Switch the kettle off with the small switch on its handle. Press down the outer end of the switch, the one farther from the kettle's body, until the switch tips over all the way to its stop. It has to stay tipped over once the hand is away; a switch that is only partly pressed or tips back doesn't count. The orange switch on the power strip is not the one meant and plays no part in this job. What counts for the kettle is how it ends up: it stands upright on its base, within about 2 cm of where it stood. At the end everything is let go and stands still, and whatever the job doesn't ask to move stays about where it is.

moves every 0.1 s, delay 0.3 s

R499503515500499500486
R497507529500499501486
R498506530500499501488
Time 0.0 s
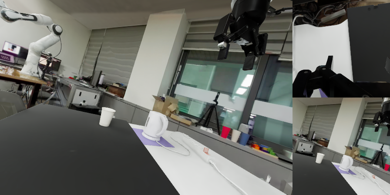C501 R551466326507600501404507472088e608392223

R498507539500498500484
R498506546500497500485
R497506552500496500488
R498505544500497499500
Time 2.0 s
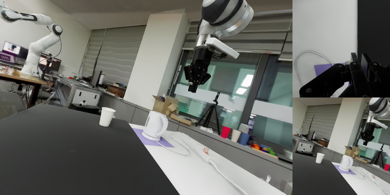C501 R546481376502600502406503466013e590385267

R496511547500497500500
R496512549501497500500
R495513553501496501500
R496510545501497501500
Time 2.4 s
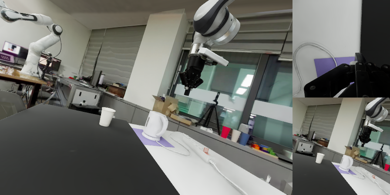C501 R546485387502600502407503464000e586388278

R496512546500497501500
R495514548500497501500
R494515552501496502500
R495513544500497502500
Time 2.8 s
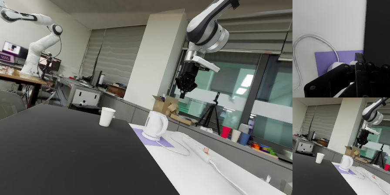C501 R545490398502600502407503463000e583391288

R494515545500497502500
R493516546500497502500
R492518549500497503500
R493515541500497503500
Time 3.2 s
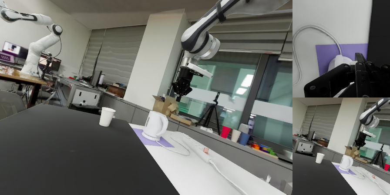C501 R545495409502600503408503461000e581397298

R493515539499497503500
R493513535499497503500
R493511532499497503500
R494509527499498502500
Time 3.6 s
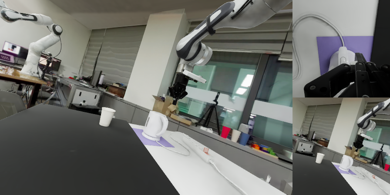C501 R544500420501600504409503459000e579404307

R494507522498498502500
R495505518498498502500
R495503515498498502500
R496502513498498502500
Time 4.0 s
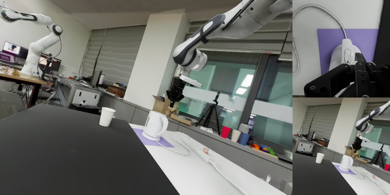C501 R543505428501600505409503458000e577410313

R496502511498498502500
R497502511498498502500
R497502510498499502500
R497501508497499502500
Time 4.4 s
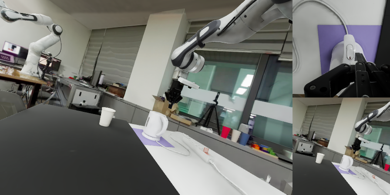C501 R542507432501600505410503457000e576414317

R497499505497499502500
R497498504498499502500
R497497502498498502500
R497497501498498502500
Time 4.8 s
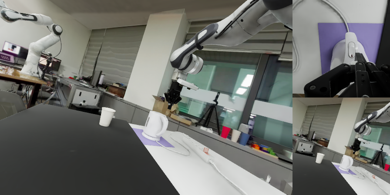C501 R542509434501600505410503457000e576416319

R497496501498499502500
R498497502
R499498502
hold
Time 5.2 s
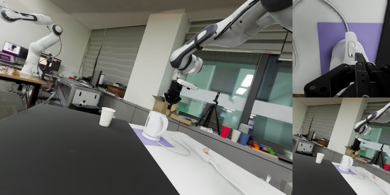C501 R542509435500600504410502456000e576417319

hold
hold
hold
hold
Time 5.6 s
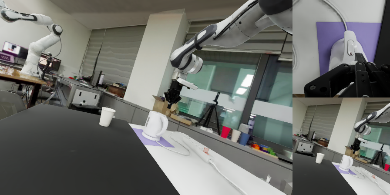C501 R542508435499600503410500456000e576418320

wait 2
R500503499
R501506499500499500500
R501509499
R502511499
R502512500500498500500
R502509501
R502509501
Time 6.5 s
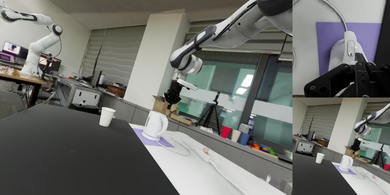C501 R542509435499600503410500456000e576419320

R501509502
R501510502
R501511503
R501512503502499501500
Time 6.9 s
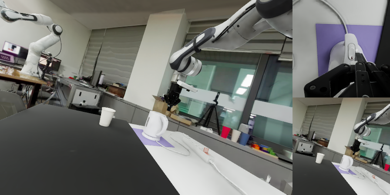C501 R542512435499600501411500454000e576420321

R501512504503498501500
R501513504503498501500
R501513503503499501500
R501513502503499501500
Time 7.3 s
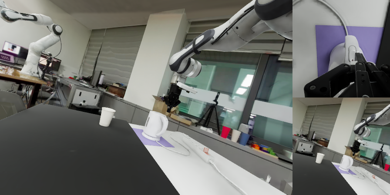C501 R543514435500600501411500454000e576421322

R500513501
R500513500
R500513500
R501512500
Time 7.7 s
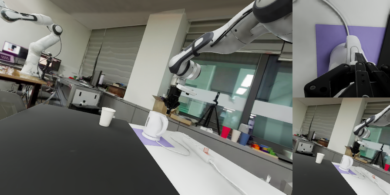C501 R543517435499600501412500453000e576422323

R501512500
R501512499
R501511499
R501512499
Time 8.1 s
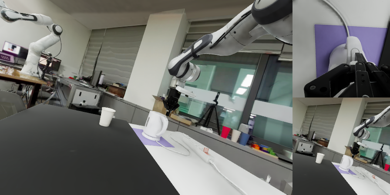C501 R543520435499600501412500453000e576423323

R501512499
R500511499
R500511499
R500511500
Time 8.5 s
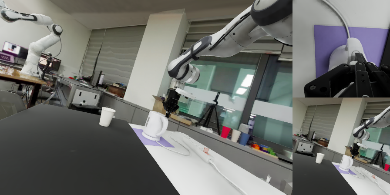C501 R543522435499600501412500453000e576423323

R501509500
R501511500
R501513499
R500500500500500500500
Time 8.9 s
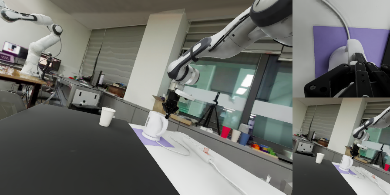C501 R543524435499600501412500453000e576423324

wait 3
R501502499
R501503498
R502505497
R502507496
R502508496
R503510495
R503512494
R504513493
R505513491
R506514490
R507512488
R507510487
R507506486
R507502487
R506493488
R506485488
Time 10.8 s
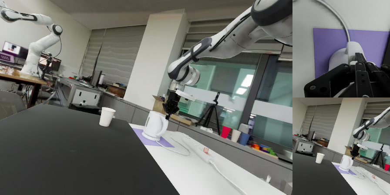C501 R544525433499600500412499453000e576423323

R505468489503499500531
R505455489502499500531
R504443489502500500540
R505437488500500500540
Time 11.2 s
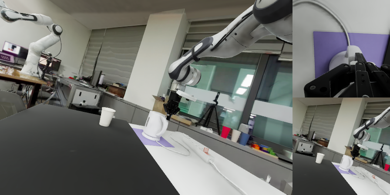C501 R545524432499600499412499453001e576421322

R504443489500500500540
R503450492500500500540
R502470495500500500540
R502486496500500499537
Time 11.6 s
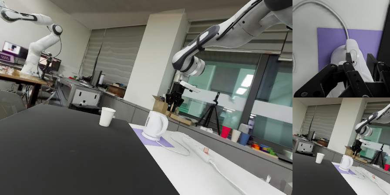C501 R545509431499600501412500453037e578415318

R502497497500500499527
R502501497499500499518
R502501497500500499508
R502501498
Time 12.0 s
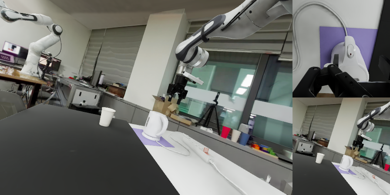C501 R545499431499600502412500453075e578412316

R502500498
R502500498
R502500498
R502500498
R502500498
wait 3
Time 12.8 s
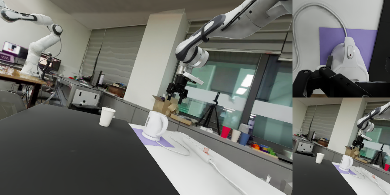C501 R546499430499600501412499453088e578412316

hold
hold
hold
R499501502
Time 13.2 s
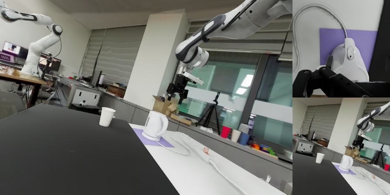C501 R546499430499600501412500453088e578412315

R499501502
R499501502
hold
hold
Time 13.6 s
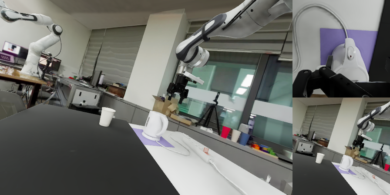C501 R546499429500600501412500452088e579411315

hold
hold
hold
hold
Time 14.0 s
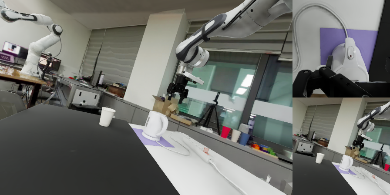C501 R546499430500600501412500452088e579411315

hold
hold
hold
hold
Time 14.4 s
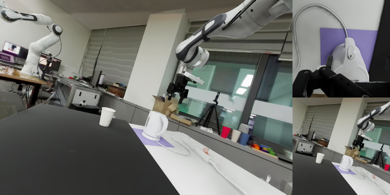C501 R546499430500600501412500453088e579411315

hold
hold
hold
hold
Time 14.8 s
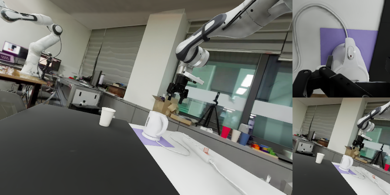C501 R546499430500600501412500453088e579411315

done
